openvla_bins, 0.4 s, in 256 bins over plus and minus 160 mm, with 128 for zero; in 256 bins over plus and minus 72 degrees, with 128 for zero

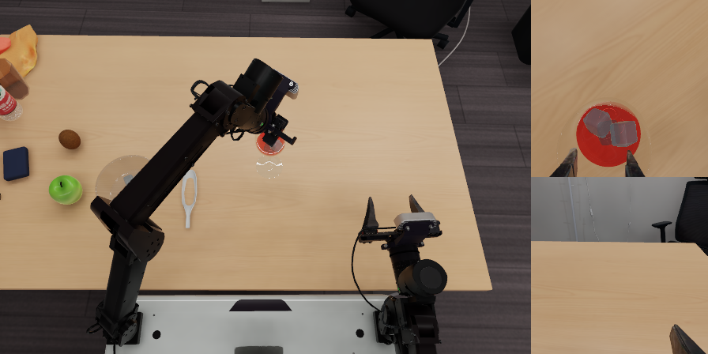R 277 55 794, -7 -90 42, 100 -5 7, 88. L 9 -115 797, 30 -1 95, 78 57 -24, 29. Camera 904, 1 -40 -91

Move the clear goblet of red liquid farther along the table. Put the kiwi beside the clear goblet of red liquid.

128 128 128 128 128 128 255 60 125 126 126 120 115 94
